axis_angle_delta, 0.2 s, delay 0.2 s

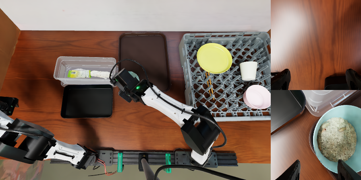R 326 88 101, 35 29 -89, 81 -57 13, 42. L 183 572 183, 0 12 -99, 100 -8 -1, 65. Camera 38 35 903, 34 1 -94, 1 -100 -1

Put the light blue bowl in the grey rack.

right position: 0.1 0.8 0.8; rotation: 0.03 -0.93 0.37 1.7; gripper: 4.3
left position: 0.0 0.0 0.0; gripper: 6.5
